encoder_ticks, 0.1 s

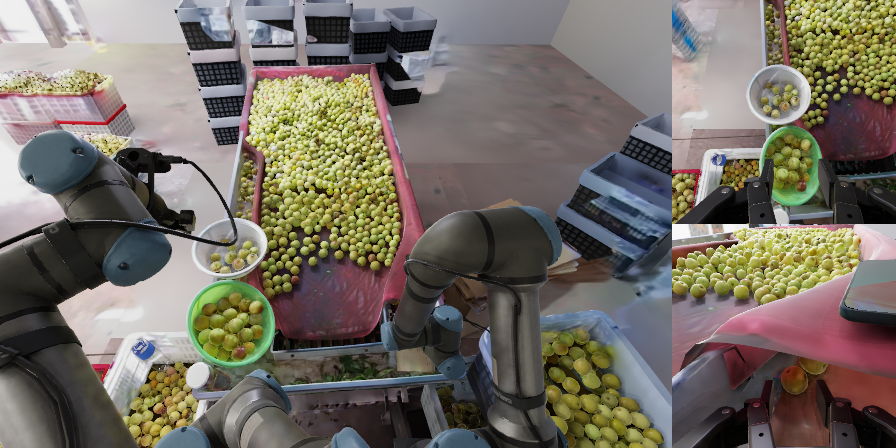R joints -81 -135 -134 -117 -101 172, 506 -259 31, 86 31 -41, 35 -93 4, 43. L joints -46 -54 -110 -86 72 40, 372 308 577, 48 -1 -88, 0 -100 1, 45. Camera -81 -9 1083, 68 -2 -73, 0 -100 2
1122,517,521,712,900,4010,43,1524,1434,800,1068,2867,2508,45

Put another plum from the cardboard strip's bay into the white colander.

1127,499,545,718,902,4014,43,1524,1434,800,1068,2867,2508,45
